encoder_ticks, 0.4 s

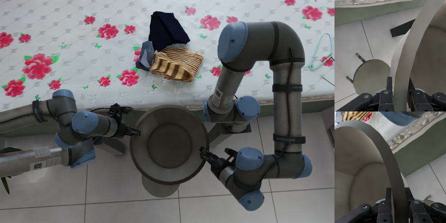R joints 86 -78 -121 -112 70 214, -182 -186 193, 63 30 -71, -30 -75 -58, 20. L joints -164 -40 -147 -57 85 -59, -76 117 191, 4 -44 -90, -29 -86 42, 19. Camera -288 -22 1106, 32 -1 -95, -8 -100 -1
3032,1162,667,778,2849,4487,20,182,1593,370,1405,3016,1372,19

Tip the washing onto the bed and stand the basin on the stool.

3044,1127,659,813,2847,4486,0,80,1537,348,1489,3070,1272,0
